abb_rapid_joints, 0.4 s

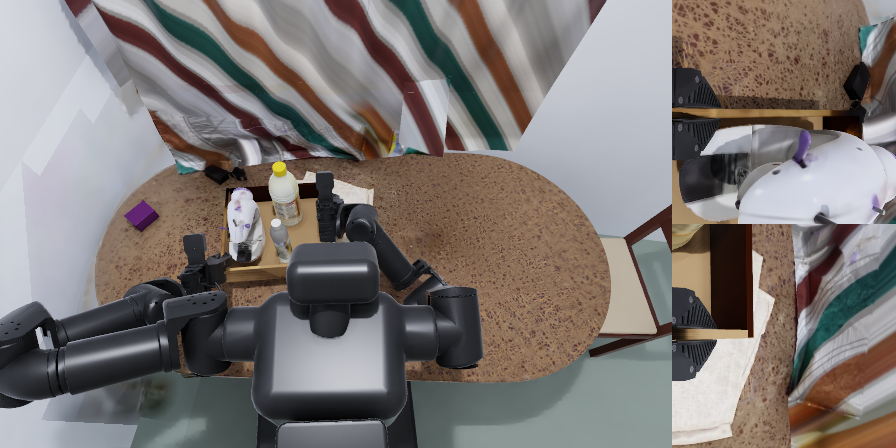R joints -24 -7 36 -111 -70 54 -76, 506 6 111, 72 4 -69, 5 -100 0, 9. L joints -46 118 -87 -158 96 1 42, 296 317 129, 61 2 -79, 5 -100 1, 9. Camera -170 -11 1206, 47 0 -88, -2 -100 -1
T_ROB_R: MoveAbsJ [-23.6,-7.1,35.9,-110.8,-69.9,53.7,-76.4], vmax, fine, tool0;
T_ROB_R: g_MoveTo 9.2;
T_ROB_L: MoveAbsJ [-46.2,118.0,-87.5,-158.0,95.8,1.0,42.3], vmax, fine, tool0;
T_ROB_L: g_MoveTo 8.9;

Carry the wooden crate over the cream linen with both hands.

T_ROB_R: MoveAbsJ [-25.2,-3.4,43.6,-107.8,-68.5,50.7,-77.5], vmax, fine, tool0;
T_ROB_R: g_MoveTo 0.0;
T_ROB_L: MoveAbsJ [-43.9,129.8,-98.2,-158.0,87.5,-5.1,32.9], vmax, fine, tool0;
T_ROB_L: g_MoveTo 0.0;
